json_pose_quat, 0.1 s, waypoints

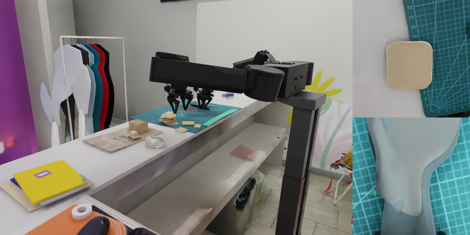R 584 -245 18, 26 -3 -97, -14 -99 0, 35. L 411 185 112, 6 -7 -100, -8 -99 7, 67. Camera -391 1124 441, 63 -72 -29, -75 -66 0
{"right": {"position": [0.584, -0.245, 0.018], "rotation": [0.008, 0.989, -0.068, 0.131], "gripper": 0.035}, "left": {"position": [0.411, 0.185, 0.112], "rotation": [0.034, 0.998, -0.038, 0.032], "gripper": 0.067}}

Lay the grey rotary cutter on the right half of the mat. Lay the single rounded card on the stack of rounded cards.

{"right": {"position": [0.585, -0.245, 0.019], "rotation": [0.009, 0.989, -0.070, 0.131], "gripper": 0.059}, "left": {"position": [0.409, 0.183, 0.088], "rotation": [0.030, 0.998, -0.038, 0.026], "gripper": 0.068}}
